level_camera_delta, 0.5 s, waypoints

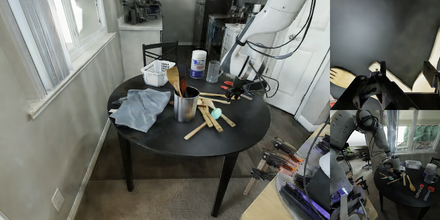R 406 531 907, -7 97 24, -90 4 -43, 58. Camera 616, 1 56 83, 100 -1 0

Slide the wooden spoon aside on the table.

R462518383479509495501
